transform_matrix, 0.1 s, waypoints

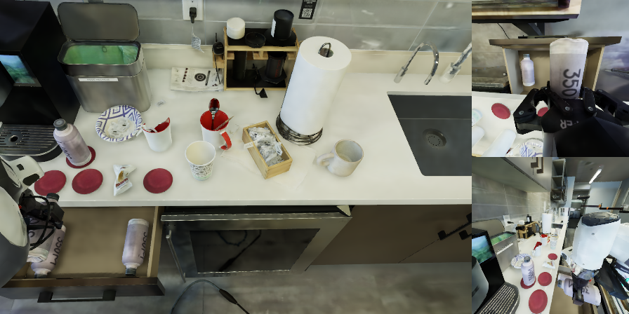R 311 253 258, -3 -12 -99, -5 99 -11, 65. Camera 13 -203 1047, 56 -3 -82, 2 -100 5
matrix: -0.998 -0.046 -0.031 0.311 -0.042 0.992 -0.115 0.253 0.036 -0.114 -0.993 0.258; gripper: 0.065

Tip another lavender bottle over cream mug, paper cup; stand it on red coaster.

matrix: -0.993 0.106 0.049 0.334 0.089 0.959 -0.269 0.166 -0.076 -0.263 -0.962 0.279; gripper: 0.025
